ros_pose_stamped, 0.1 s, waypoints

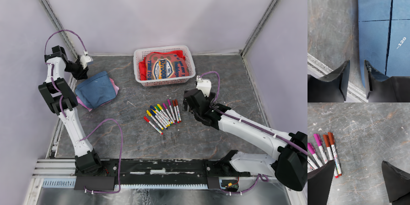R 285 -172 141, 79 -11 -61, -13 -99 1, 81. L 537 462 63, 44 -40 -80, -83 -53 -19, 25. Camera -114 18 863, 49 2 -87, 0 -100 -2
right_pose: {position: {x: 0.2851, y: -0.1721, z: 0.1414}, orientation: {x: 0.895, y: -0.057, z: 0.441, w: 0.033}}
right_gripper: {position: 0.0806}
left_pose: {position: {x: 0.5370, y: 0.4621, z: 0.0632}, orientation: {x: 0.819, y: -0.481, z: 0.308, w: 0.063}}
left_gripper: {position: 0.0253}

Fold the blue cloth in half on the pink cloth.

right_pose: {position: {x: 0.2852, y: -0.1721, z: 0.1415}, orientation: {x: 0.895, y: -0.057, z: 0.442, w: 0.033}}
left_pose: {position: {x: 0.5340, y: 0.4622, z: 0.0313}, orientation: {x: 0.824, y: -0.477, z: 0.293, w: 0.083}}
left_gripper: {position: 0.0257}
